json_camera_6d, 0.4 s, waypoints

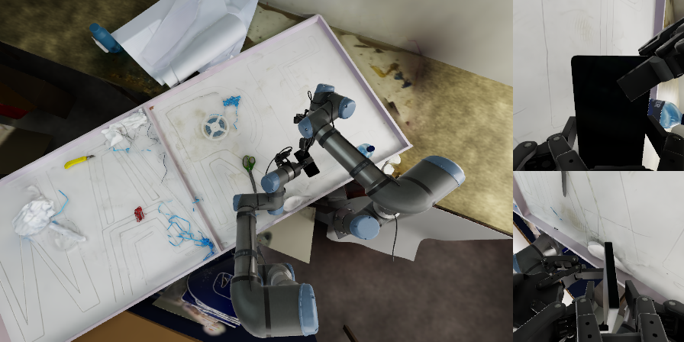R 243 -95 964, -16 82 54, 66 -32 68, 35. L 254 -45 970, 66 -32 68, 55 -41 -73, 75. Camera 1149, -1 -11 -99
{"right": {"position": [0.243, -0.095, 0.964], "rotation": [-0.731, -0.470, 0.495, 0.663, -0.318, 0.677], "gripper": 0.035}, "left": {"position": [0.254, -0.045, 0.970], "rotation": [-0.506, -0.857, 0.096, 0.553, -0.408, -0.727], "gripper": 0.075}}

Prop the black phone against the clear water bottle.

{"right": {"position": [0.242, -0.092, 0.965], "rotation": [-0.731, -0.470, 0.495, 0.664, -0.318, 0.677], "gripper": 0.000}, "left": {"position": [0.254, -0.045, 0.970], "rotation": [-0.506, -0.857, 0.095, 0.553, -0.408, -0.727], "gripper": 0.049}}
